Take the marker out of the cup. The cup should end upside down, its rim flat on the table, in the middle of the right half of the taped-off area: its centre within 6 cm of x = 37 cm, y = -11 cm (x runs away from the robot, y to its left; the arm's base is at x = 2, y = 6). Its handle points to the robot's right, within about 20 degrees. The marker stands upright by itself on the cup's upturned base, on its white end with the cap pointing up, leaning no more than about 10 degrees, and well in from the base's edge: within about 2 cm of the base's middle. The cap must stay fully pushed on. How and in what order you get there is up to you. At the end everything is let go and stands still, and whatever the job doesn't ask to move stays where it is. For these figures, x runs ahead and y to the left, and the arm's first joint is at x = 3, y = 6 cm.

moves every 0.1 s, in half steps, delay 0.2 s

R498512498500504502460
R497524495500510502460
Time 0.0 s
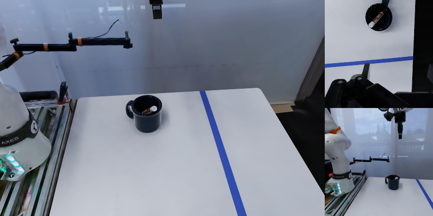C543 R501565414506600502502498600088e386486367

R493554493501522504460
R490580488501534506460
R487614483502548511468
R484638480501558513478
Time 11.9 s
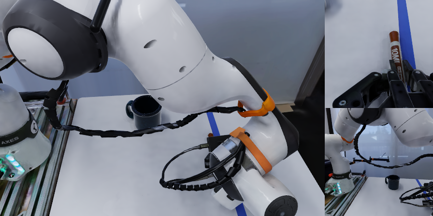C543 R547660377488557581599500515021e475535342

R496500499
R496502499
R496502499
R498504498
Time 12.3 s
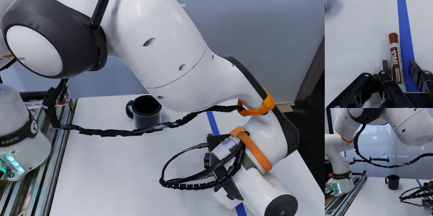C543 R547659377488557581599500515038e475534342

R500504498
R502504498
hold
hold
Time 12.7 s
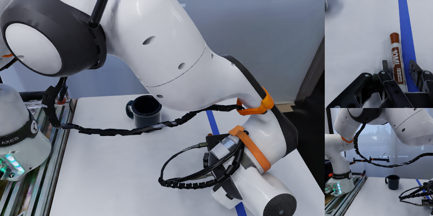C543 R547660377488558581599500515038e474534342

R502494500
R500486500
R496470501498498500500
R491454504
R468438516486488499518
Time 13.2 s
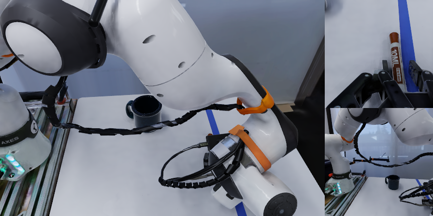C543 R547659377488558581599500515038e474533342

R445426527474480497518
R409422543457468491516
R382420555443460488506
R360418565434454482500
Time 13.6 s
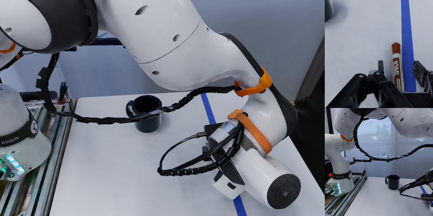C543 R544652379485563576598498520053e470524347

R345416566431450478500
R340418563432450472500
R339422557434450466500
R344434551437452460500
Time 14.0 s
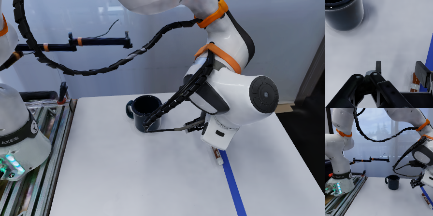C543 R525641392477587545588499547056e453502363

R348444552442452455500
R356460554447452452500
R364470554451454449500
R377480550460456449500
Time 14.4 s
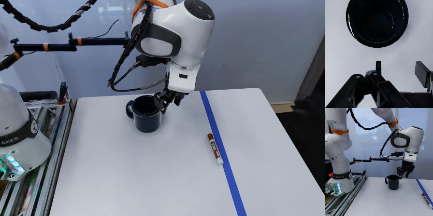C543 R507634400487598514574500567056e431490372

R388484548463458450500
R405488544471464453500
R420492539474468456500
R445498529481474461500
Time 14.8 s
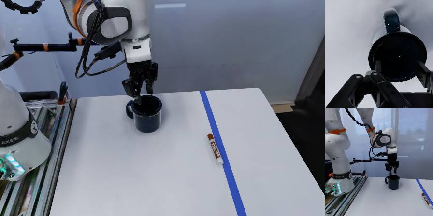C543 R487633410510599492556501583056e412485374

R463502521484480468500
R483502515489486475500
R497500514493490482500
R509494514497494487500
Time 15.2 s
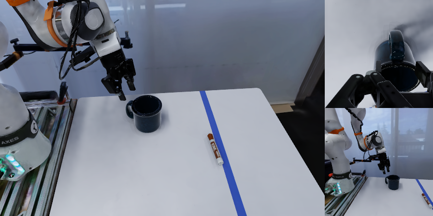C543 R474634414529595485544501590056e401485377

R516492513500496492500
R518490514501498494500
R518490514501498494500
R518490514501498494500
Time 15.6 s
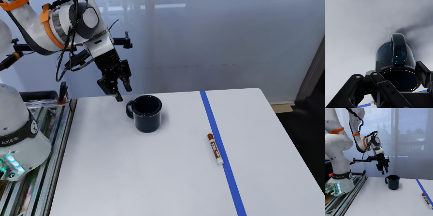C543 R472635414533593484541501591056e399485379

R518490514501498494500
R516492513
R514494511
R510496510
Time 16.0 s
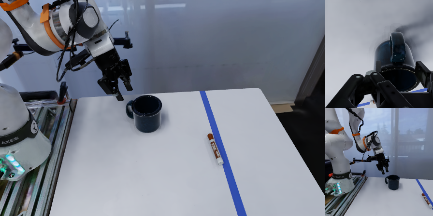C543 R473635415534593484541501591056e398485379

R507498507
R501500504
hold
R498504500
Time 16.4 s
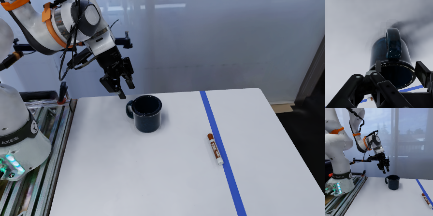C543 R475633416536592485541499591056e398485380

R496504499
R496504499
R496504499
R496504499
R498504500
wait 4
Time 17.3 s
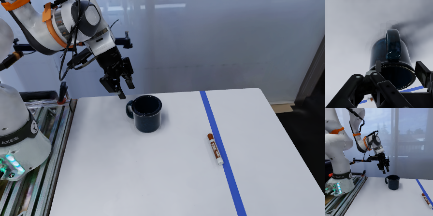C543 R475634416535592485540500591056e399485380

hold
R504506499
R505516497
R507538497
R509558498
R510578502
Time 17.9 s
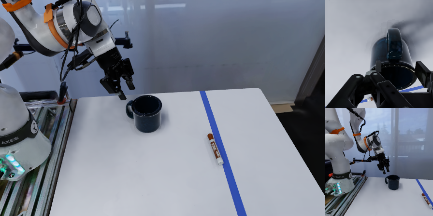C543 R475635415537591484540500592056e403485380

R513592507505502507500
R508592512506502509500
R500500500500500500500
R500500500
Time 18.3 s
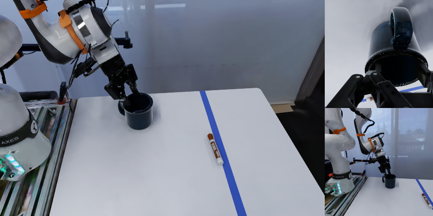C543 R479639414539590483540500592056e412486380

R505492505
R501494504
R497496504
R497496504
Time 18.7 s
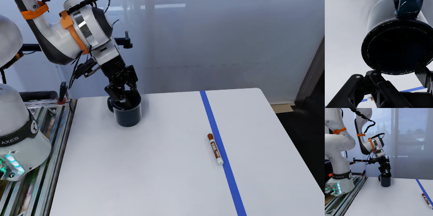C543 R479640413539590483540500592056e413486380

R497496504
R495492505
R495490505
R491482504
R487476501
R475470503498498502500
